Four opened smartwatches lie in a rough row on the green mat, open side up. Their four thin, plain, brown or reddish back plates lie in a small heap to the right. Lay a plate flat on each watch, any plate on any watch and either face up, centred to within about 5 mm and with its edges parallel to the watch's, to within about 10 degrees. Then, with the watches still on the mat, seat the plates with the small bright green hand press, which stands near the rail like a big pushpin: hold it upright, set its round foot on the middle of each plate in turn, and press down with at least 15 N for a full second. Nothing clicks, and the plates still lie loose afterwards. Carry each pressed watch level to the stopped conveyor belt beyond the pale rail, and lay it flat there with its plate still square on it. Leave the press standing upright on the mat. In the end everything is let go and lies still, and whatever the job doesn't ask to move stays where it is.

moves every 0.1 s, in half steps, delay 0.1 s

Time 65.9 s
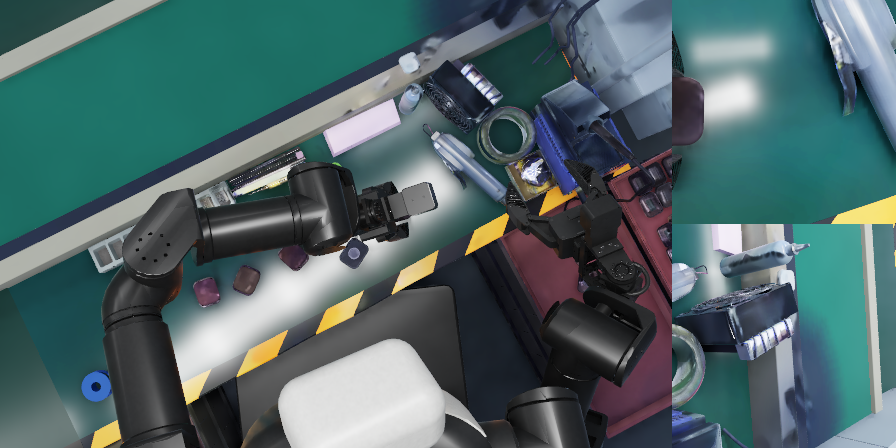C588 R578805285470558575593500538093e579795166 L529855270541590513529501404042e436754241

L497500502500500500484
L498500504500500500484
L498500501500500500484
L498490501
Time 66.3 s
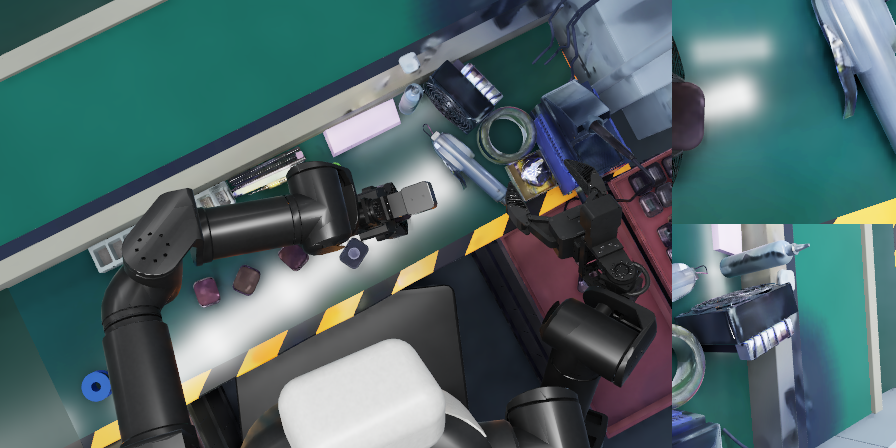C588 R578805285470558575593500538093e579795166 L529855270541590513529500404042e435754241

L497478500
L496470498
L497470500
L497482500
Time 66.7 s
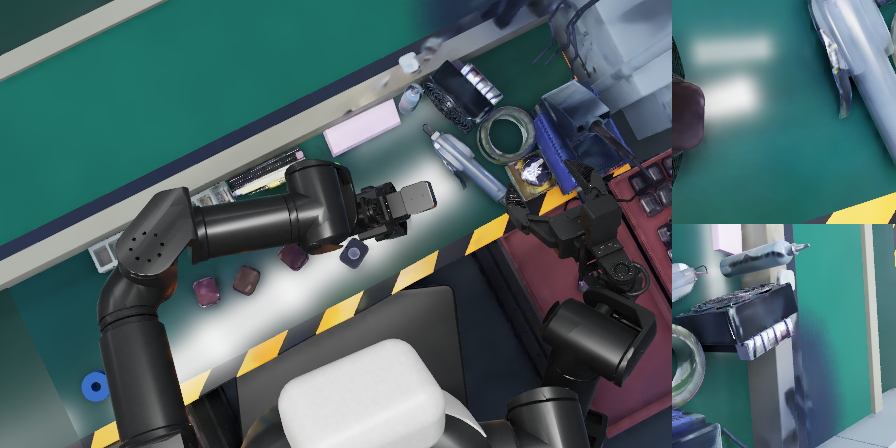C588 R578805285470558575593500538093e579795166 L528851269541590513529500404042e434752241

L500492500
hold
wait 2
L501496502502502499490e498496501
L502494506505510497490e493486505
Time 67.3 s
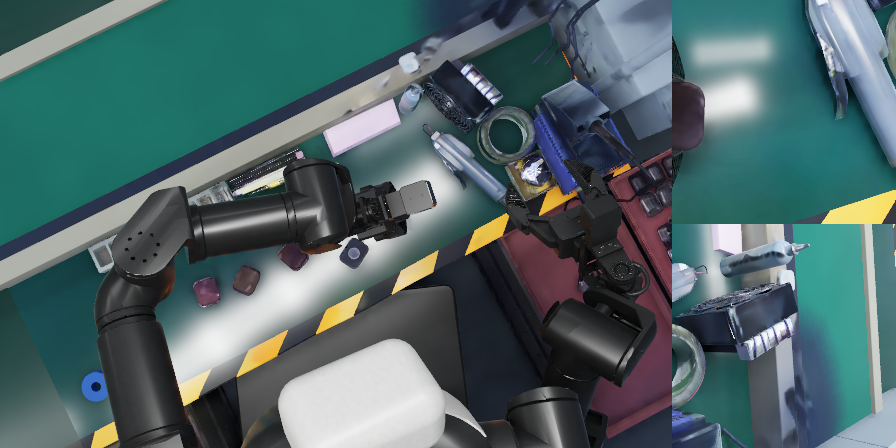C588 R578805285470558575593500538093e579795166 L528849270541590513529501404042e433750242

L497492510508522494490e487472506
L489492505511534495490e480458509
L477492494511544495490e474448508
L462492473509554499490e471440508
